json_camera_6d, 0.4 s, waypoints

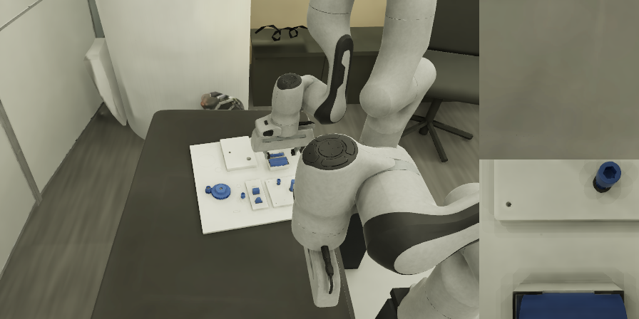R 137 -19 1233, -1 71 70, -98 12 -14, 77. L 135 193 679, 6 72 69, -3 -69 73, 77. Camera 919, 0 -71 -71
{"right": {"position": [0.137, -0.019, 1.233], "rotation": [0.187, 0.688, -0.701, -0.982, 0.125, -0.140], "gripper": 0.077}, "left": {"position": [0.135, 0.193, 0.679], "rotation": [-0.998, 0.061, 0.019, -0.028, -0.687, 0.726], "gripper": 0.077}}

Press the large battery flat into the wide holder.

{"right": {"position": [0.131, -0.007, 1.240], "rotation": [0.190, 0.689, -0.700, -0.982, 0.128, -0.140], "gripper": 0.076}, "left": {"position": [0.135, 0.193, 0.679], "rotation": [-0.998, 0.061, 0.019, -0.028, -0.687, 0.726], "gripper": 0.077}}
